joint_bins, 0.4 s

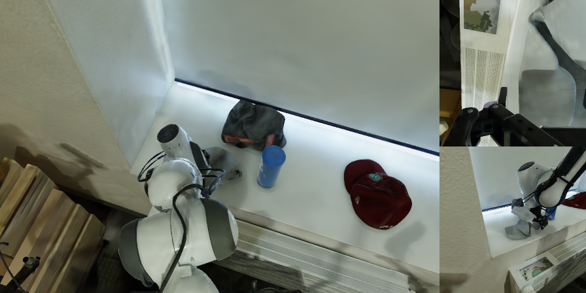R joints 26 27 -17 -123 -17 143 121, 543 32 57, -4 -31 -95, 99 -12 0, 84. Camera 49 4 1311, 45 -1 -89, 0 -100 1

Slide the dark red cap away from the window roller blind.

132 99 124 128 126 100 126 126
